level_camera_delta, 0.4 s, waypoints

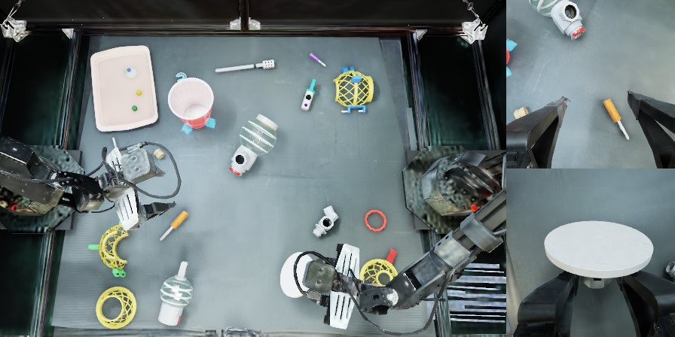R 124 876 7, -57 81 14, 24 0 97, 33. L -170 801 179, 66 73 17, 35 -10 -93, 59. Camera 934, 1 96 27, 100 -1 0

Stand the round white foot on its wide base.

R496492496499500502467 L500500500500500500500
